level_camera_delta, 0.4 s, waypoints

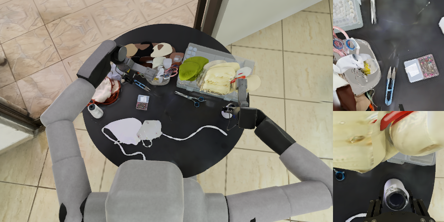R 314 1058 344, 3 91 40, 100 1 -9, 44. L -147 1060 504, 18 98 5, -41 12 -90, 34. Camera 1147, 1 95 30, 100 -1 0

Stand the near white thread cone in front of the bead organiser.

R500500500500500500484 L507525504498518506499
